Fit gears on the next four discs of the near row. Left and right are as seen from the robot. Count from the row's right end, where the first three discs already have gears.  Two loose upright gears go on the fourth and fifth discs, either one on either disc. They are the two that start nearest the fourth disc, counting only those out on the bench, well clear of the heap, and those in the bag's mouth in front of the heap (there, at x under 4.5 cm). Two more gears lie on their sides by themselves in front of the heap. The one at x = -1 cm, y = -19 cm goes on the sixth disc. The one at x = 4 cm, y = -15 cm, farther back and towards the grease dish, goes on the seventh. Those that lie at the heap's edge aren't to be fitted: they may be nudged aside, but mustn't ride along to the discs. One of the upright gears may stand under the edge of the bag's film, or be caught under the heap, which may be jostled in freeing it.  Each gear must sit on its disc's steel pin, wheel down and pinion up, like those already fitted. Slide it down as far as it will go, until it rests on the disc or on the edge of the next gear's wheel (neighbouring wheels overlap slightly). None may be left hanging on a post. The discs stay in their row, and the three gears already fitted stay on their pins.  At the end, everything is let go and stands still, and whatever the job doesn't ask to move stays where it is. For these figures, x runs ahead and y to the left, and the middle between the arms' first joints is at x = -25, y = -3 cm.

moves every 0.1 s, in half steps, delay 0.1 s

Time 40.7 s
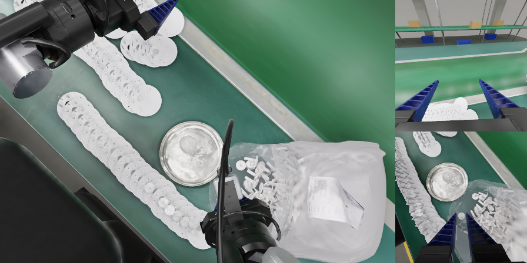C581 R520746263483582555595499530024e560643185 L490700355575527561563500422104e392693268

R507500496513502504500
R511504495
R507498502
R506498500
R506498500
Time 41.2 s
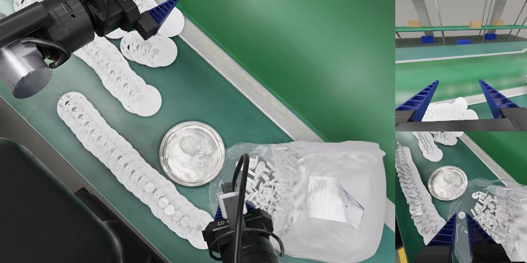C581 R520746262481576562596500529024e557645178 L490700355575527561563500422104e392693268

R506498500
R506498500
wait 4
R500512497500500500493
R500524497500500500493
R496524499499500501492
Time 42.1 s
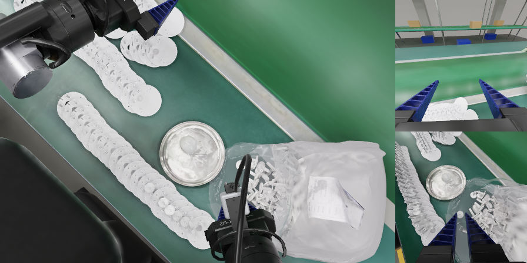C581 R521747262482576562596499529020e557645177 L490700355575527561563500422104e392693268

R493514501499500501495
R493508501500500500484
R494506500501498501486
R494504500501498501494
R497504500500500500495
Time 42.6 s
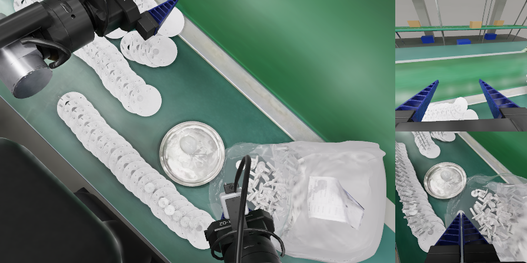C581 R521749262481576562596500529005e557647178 L490700355575527561563500422104e392693268

R496492499499500501495
R496480499
R494468500
R490466498
R484470498
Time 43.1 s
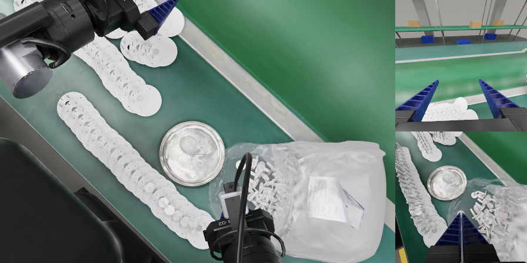C581 R520745262481576562596500529005e558645177 L490700355575527561563500422104e392693268

R482476498
R489486500
R496494501
hold
hold
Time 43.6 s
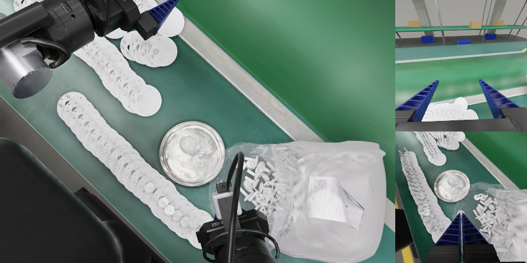C581 R517741262481576562596501529005e558643177 L490700355575527561563500422104e392693268

hold
R472482497506482500495
R444464493510464502495
R403472486515440504495
R376486484521424505495
R403500486514442506495
R441504491507462504495
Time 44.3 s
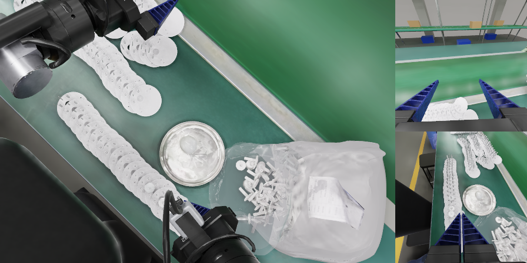C581 R496735259452568556573496568005e561639183 L490700355575527561563500422104e392693268

R473506495504482501495
R490504498e499506501
R496502499
hold
hold
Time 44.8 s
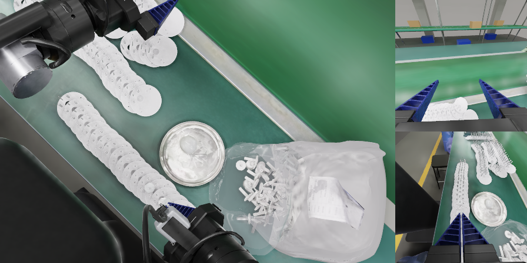C581 R491736258444566551564495577005e562640189 L490700355575527561563500422104e392693268

hold
R494500503
R490502507
R487502510
R486500511
R487500510
R486500508
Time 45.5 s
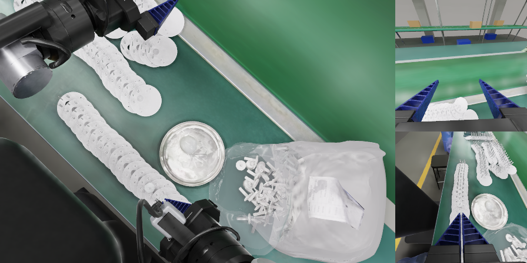C581 R489736260445566551564494577005e561642190 L490700355575527561563500422104e392693268

R484502507
R484502507
R487502507
R493504504
R496508501
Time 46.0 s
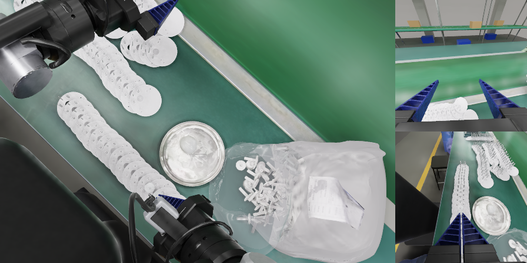C581 R486737262444565551564495577005e561644192 L490700355575527561563500422104e392693268

R497510500
R496508501
R497506503
R497506503e496512493
R497506500e496512490
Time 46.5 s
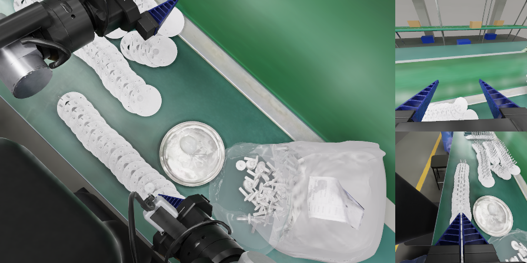C581 R486739262444566551564495577005e560646192 L490700355575527561563500422104e392693268

R497506500
R499510501
R497512503
R496514501
R496514501
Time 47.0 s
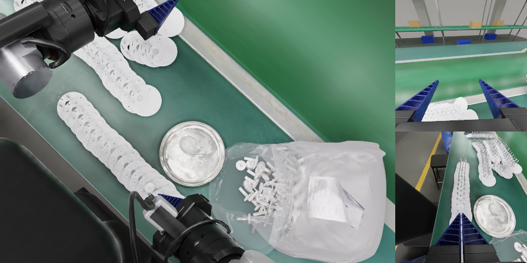C581 R486741262444566551564495576005e560649191 L490700355575527561563500422104e392693268

R497510503
R497510503
R496514501
R500500500
R500500500
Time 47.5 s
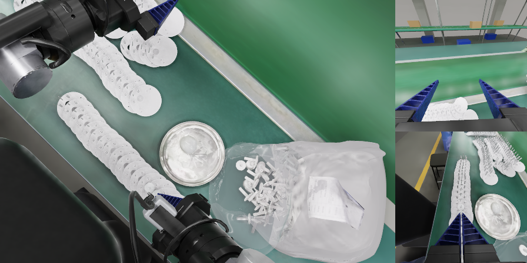C581 R485744263444565551564495577005e559651192 L490700355575527561563500422103e392693268

hold
R501504499
R500506500
R499510499
R497508500
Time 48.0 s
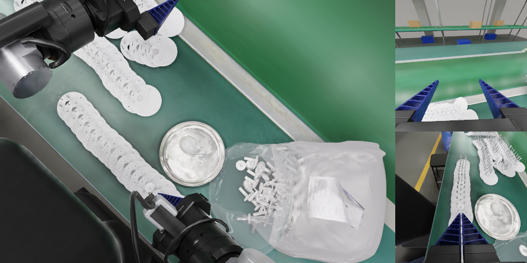C581 R485745263444565551564495576005e559651192 L490700355575527561563500422103e392693268

R497504500
hold
hold
R499500501500500500514
R499500501500500500509
R500500500500500500505
